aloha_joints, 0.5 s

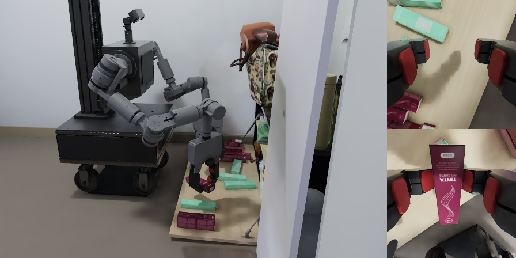R joints 147 -76 36 63 -125 94 80, 415 -277 110, -4 10 -99, -69 -72 -5, 26. L joints -115 -96 146 -92 -20 92 9, 432 67 121, 12 -29 -95, -96 -28 -3, 106. Camera 516 -1777 973, -10 93 -34, 99 10 0
[-2.000, -1.676, 2.556, -1.614, -0.349, 1.614, 0.155, 1.00, 2.558, -1.326, 0.635, 1.099, -2.182, 1.636, 1.391, 0.25]

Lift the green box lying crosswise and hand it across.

[-2.163, -1.549, 2.326, -1.261, -0.569, 1.376, 0.556, 0.99, 2.637, -1.181, 0.601, 0.899, -2.090, 1.638, 0.589, 0.16]
